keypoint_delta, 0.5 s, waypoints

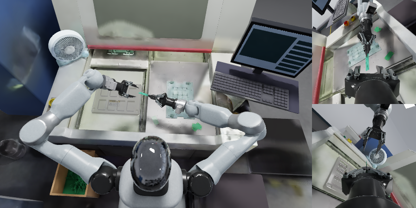R -42 1041 622, -92 9 38, 20 -74 65, 2. L -113 1000 622, 68 71 19, -30 50 -82, 54. Camera 1301, 1 88 47, 100 -1 0

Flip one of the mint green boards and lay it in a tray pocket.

R500496502509499520493499483 L484513514519485479521481487
